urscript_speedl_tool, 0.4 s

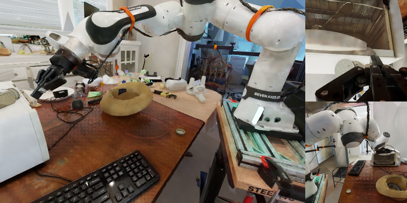R -351 198 433, -39 66 -64, 85 0 -52, 3. Camera 421, 3 41 91, 100 -8 0

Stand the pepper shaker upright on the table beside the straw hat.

speedl(in_tool([-0.060, -0.053, -0.028, -0.05, -0.12, -0.06]), a=5)
rq_move(123)
